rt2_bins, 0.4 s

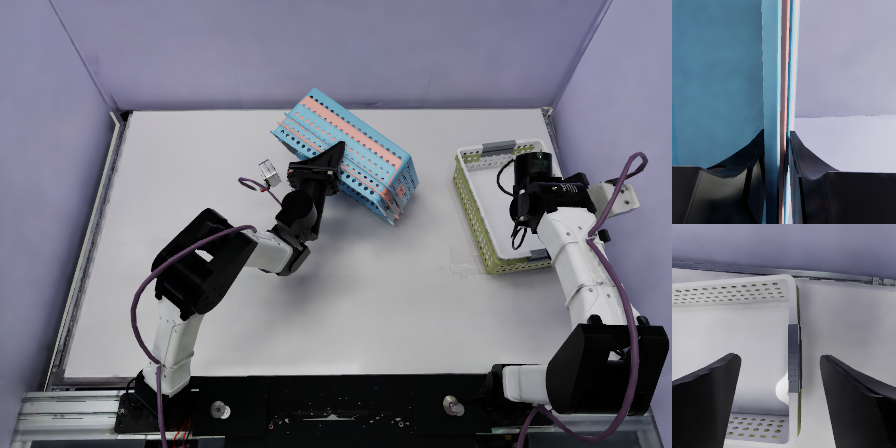R 280 -430 197, 22 -79 -57, -98 -15 -16, 67. L 470 -11 202, 97 -17 17, -14 16 98, 11. Camera -156 8 963, 51 -1 -86, -2 -100 1

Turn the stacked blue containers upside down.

0 128 128 128 128 128 128 50 104 150 111 136 139 122 195
